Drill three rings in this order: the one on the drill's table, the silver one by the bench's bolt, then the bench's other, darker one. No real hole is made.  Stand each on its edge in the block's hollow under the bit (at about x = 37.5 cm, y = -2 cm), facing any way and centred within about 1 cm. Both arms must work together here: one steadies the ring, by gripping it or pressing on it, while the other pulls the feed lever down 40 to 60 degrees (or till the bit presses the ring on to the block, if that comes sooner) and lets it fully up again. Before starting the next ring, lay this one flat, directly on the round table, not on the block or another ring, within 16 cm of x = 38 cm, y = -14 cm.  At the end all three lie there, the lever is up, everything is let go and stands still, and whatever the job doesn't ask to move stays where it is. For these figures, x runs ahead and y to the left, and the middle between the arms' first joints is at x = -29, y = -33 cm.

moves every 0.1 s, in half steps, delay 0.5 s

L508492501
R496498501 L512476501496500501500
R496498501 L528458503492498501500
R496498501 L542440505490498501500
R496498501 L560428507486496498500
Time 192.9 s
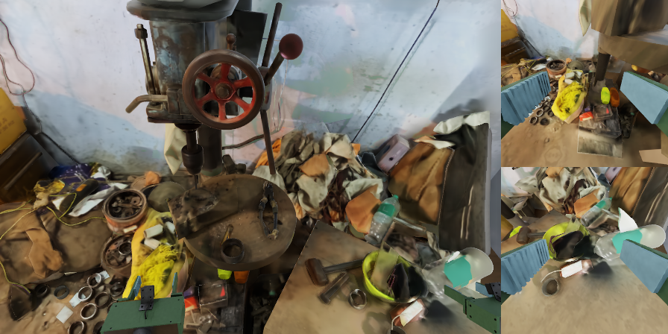C539 R647669345489563577599500514086e676658216 L445665341487535593599499514086e464662194

L572422507482496498500
L583434510480496498500
L589448513480496498500
L599466514478494495500e568486613
L603478515476494495500e553480607
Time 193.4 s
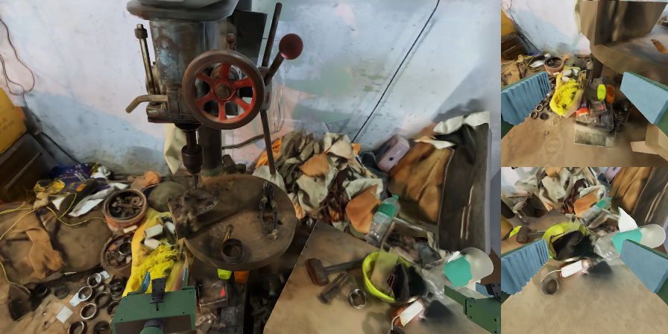C539 R647670345489563577599500514086e676658216 L454658341487543589599499515086e471663202

L589484515478496497495
L577486514482496498495
L551490508488496499500e500488561
L530492506492498499500e465498554
L505496505
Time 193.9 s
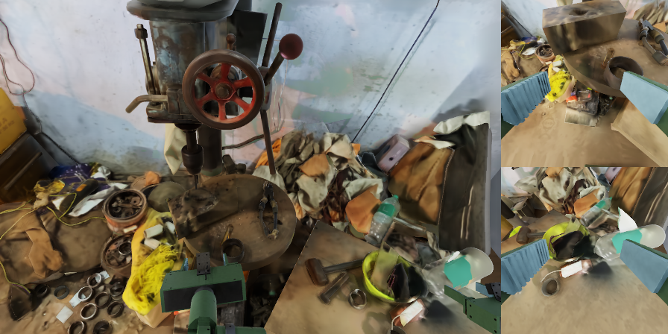C539 R647669346489563577599500514086e676658216 L479646344486561578598499518086e492663229

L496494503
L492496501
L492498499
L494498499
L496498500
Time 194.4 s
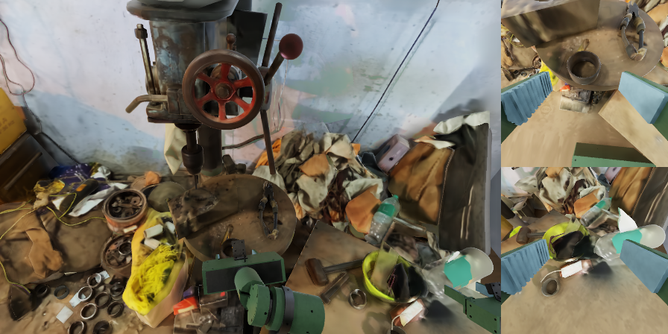C539 R647669346489563577599500514086e676658216 L495644346486571569598499520082e498659245

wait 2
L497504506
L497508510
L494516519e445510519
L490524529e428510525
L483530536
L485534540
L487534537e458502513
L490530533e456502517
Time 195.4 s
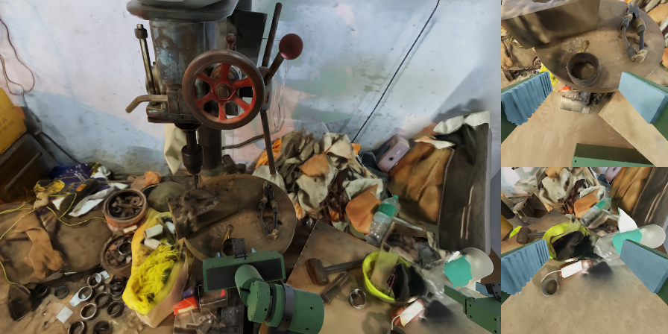C539 R647669346489563577599500514086e676658216 L495645348486571569598499521082e496659247

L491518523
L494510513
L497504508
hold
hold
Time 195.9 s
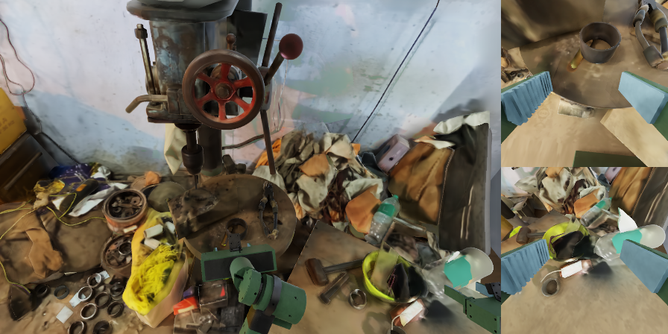C539 R647669346489563577599500514086e676658216 L492654357486571569598499521082e483661251

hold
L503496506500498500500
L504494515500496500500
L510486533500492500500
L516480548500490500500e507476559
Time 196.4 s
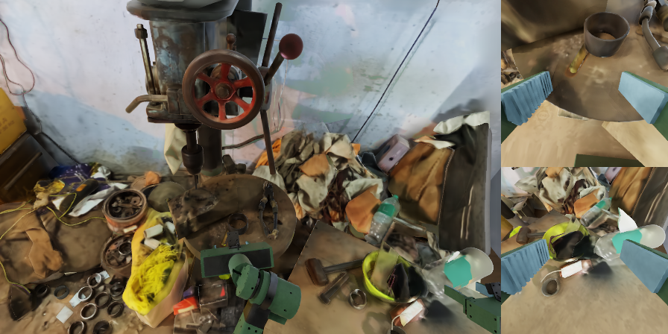C539 R647669346489563577599500514086e676658216 L491655360486571569598499520082e481660253

L517480557500492500500e498472566
L511486560500492502500
L503498555
L498508548
L493514537e470490527
L494512532e465490524
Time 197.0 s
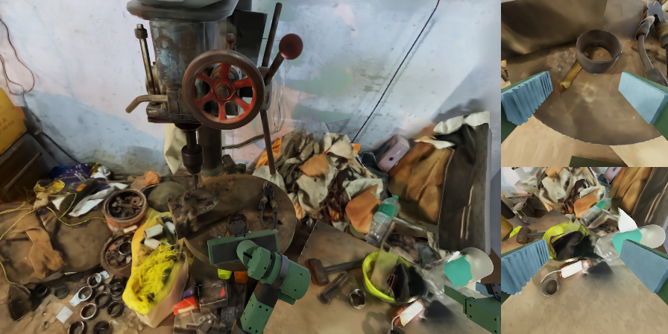C539 R647669346489563577599500514086e676658216 L493653368482571568596499526082e483657260

L493510523
L496506514
L499502506
hold
hold
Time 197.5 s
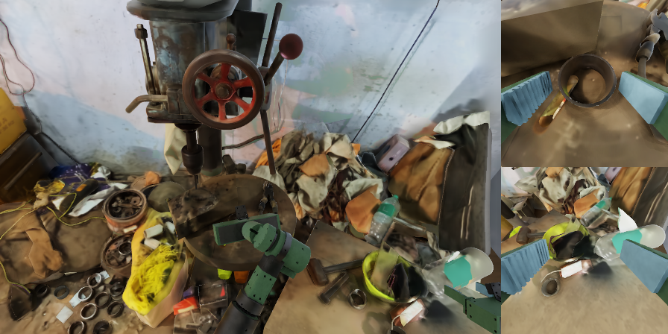C539 R647669346489563577599500514086e676658216 L493654380479571567596500530082e481652270

hold
L502496496500500500492
L505494495500500500492
L502496496500500500460
L500500498500500500460
L500500500500500500460
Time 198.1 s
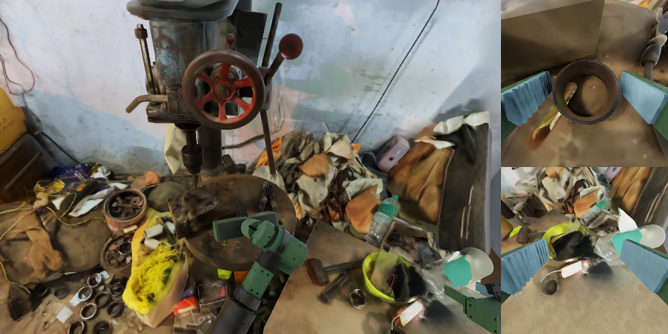C539 R647669346489563577599500514086e676658216 L493656382479571567596500529082e478652272

L500500500500500500460
L500500500500500500460
hold
hold
hold
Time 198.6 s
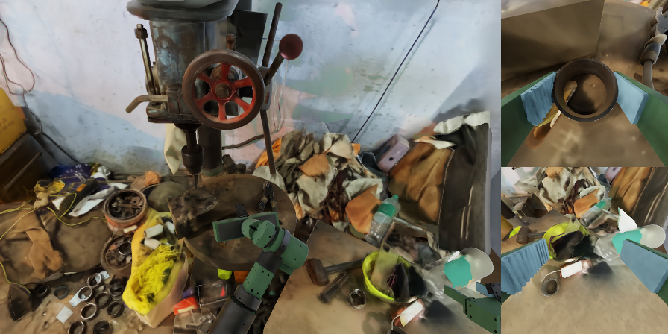C539 R647669346489563577599500514086e676658216 L493655382479571567596500529060e479652272

hold
R490488499498498504500 L500494498
R480478500495498509500 L500486496
R457452503492496519500 L503470490
R441432503487492527500 L504458486500504504490
R425410507484490534495 L502454484496520518490e464486528
R414398507481488538495 L500456482494534532490e444484531
R408390507481488540495 L493462479490554551490
R408390507483488540500 L493470477486572565490
